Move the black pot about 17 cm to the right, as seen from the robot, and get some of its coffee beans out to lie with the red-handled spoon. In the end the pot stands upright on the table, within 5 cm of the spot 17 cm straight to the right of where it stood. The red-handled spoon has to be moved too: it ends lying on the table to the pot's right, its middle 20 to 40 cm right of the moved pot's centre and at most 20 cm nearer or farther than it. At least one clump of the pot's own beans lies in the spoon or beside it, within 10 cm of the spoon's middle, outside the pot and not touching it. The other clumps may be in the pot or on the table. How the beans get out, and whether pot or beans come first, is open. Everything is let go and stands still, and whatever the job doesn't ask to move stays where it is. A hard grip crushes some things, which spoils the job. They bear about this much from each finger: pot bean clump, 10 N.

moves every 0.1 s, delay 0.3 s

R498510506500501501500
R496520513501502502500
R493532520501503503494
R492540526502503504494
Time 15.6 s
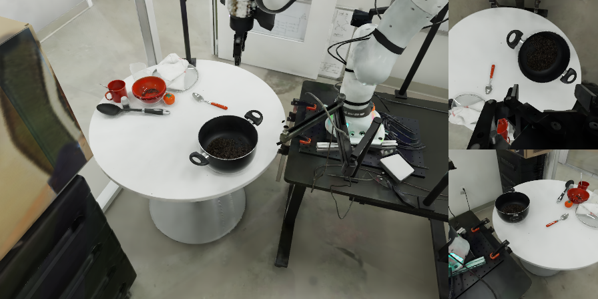C549 R511667496498600498482498402085e629573481

R493542529502503504500
R493543530503503504500
R493542530503503504500
R493542530503502504500
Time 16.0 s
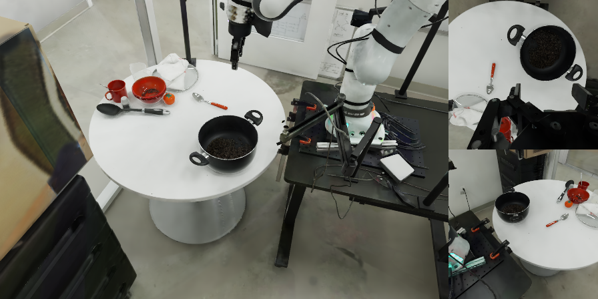C549 R508673499495600498479497402078e626572482

R495530522503501503500
R495530523503501503492
R494531524503501504492
R493536528503502504494
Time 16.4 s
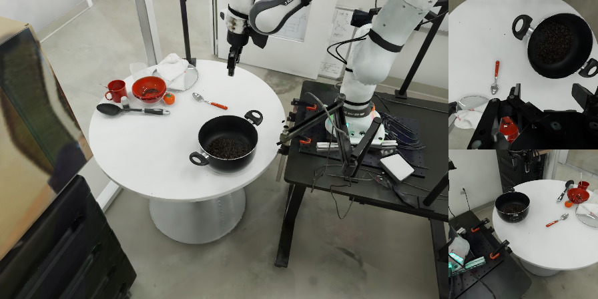C549 R506686507491600500475497403078e618572484

R496529522503501503500
R496531523503501503500
R494533524503501503500
R493538527503502504500
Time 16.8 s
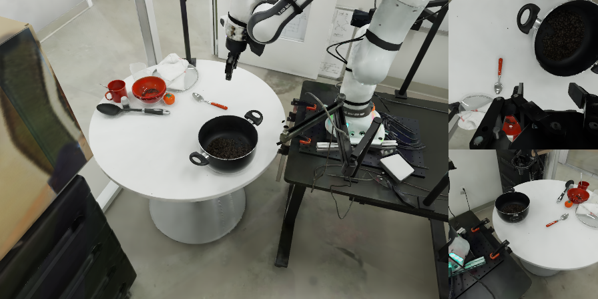C549 R503696514487599502471498404070e610572487

R496530522502501503500
R496532522502501502492
R494533524503501503492
R492537527503502504494
